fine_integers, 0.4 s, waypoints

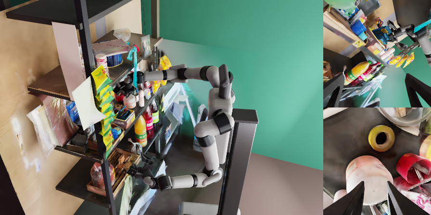R 636 -336 99, 24 -18 -95, 75 -59 30, 30. L 459 194 37, 53 -83 16, -55 -20 81, 81. Base. Camera 196 1374 1197, 9 -82 -56, -99 -11 0
63592,-33567,9909,25740,12548,2003,2966,45881,19437,3656,14810,-291,9715,8051,0,0,0

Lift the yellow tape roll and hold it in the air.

63611,-33562,9926,25736,12548,2009,2953,45880,19445,3632,14810,-290,9716,7987,1127,-538,0
